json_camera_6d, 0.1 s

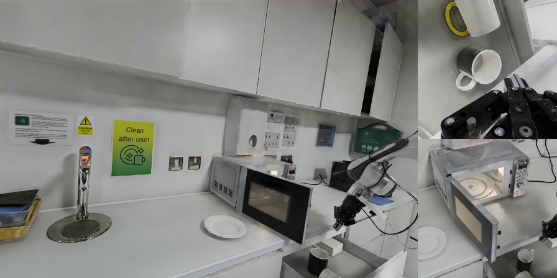R 597 417 950, -61 79 -8, -78 -62 -13, 0. Camera 474, 11 -99 -9
{"arm": {"position": [0.597, 0.417, 0.950], "rotation": [0.147, 0.016, -0.989, -0.776, -0.618, -0.126], "gripper": 0.000}}

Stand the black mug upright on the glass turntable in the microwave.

{"arm": {"position": [0.598, 0.419, 0.948], "rotation": [0.170, 0.002, -0.986, -0.771, -0.622, -0.134], "gripper": 0.000}}
